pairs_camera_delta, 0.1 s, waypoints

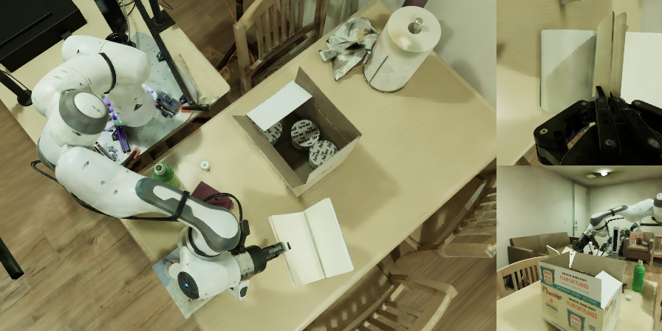R 106 233 1172, 71 -12 69, 58 -46 -68, 5. Camera 1401, 0 -28 -96

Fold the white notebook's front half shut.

position x=-3 y=-12 z=-10 rotation rx=+1.0 ry=-1.6 rz=-0.2 grip=-5
